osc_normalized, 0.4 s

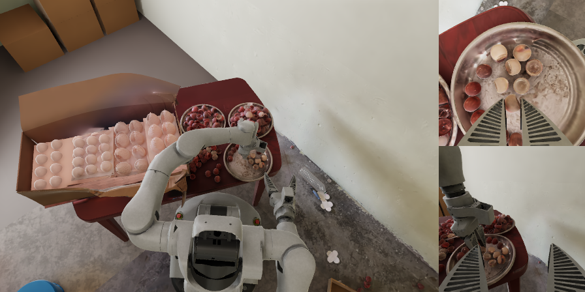R 360 -268 202, 94 -2 -35, -3 -100 0, 119. L 541 -131 40, 13 -8 -99, -96 25 -15, 26. Camera -152 -1 1328, 50 1 -87, 7 -100 2

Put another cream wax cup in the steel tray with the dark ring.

[0.000, 0.000, 0.000, 0.000, 0.000, 0.000, -0.99, -0.003, 0.000, -0.051, -0.014, 0.002, -0.012, 0.61]
